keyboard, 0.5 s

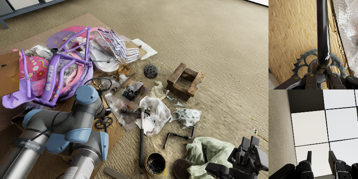R 407 454 95, 53 -13 84, 1 -99 -16, 31. L -178 678 270, -4 99 12, 95 0 31, 15. Camera 779, 1 83 56, 100 -1 0

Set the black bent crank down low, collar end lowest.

R> x1 L> f15 x15
